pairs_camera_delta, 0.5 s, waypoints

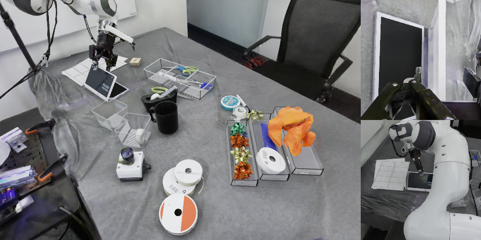R -355 -223 1032, -9 99 -6, -54 -10 -83, 62. Camera 611, -6 -73 -68

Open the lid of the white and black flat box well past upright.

position x=+9 y=+0 z=+0 rotation rx=-0.3 ry=+0.4 rz=-1.8
